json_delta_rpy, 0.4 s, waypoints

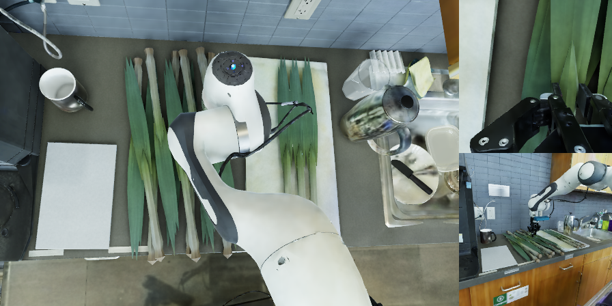R 699 29 170, -1 -1 -100, -3 100 -1, 23. Camera 489 141 998, 15 -16 -97, -16 -98 14

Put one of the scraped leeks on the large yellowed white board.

{"arm": {"position": {"x": -2.9, "y": -8.7, "z": 45.6}, "rotation": {"roll": 0.4, "pitch": -1.0, "yaw": -13.2}, "grip": 0.00}}
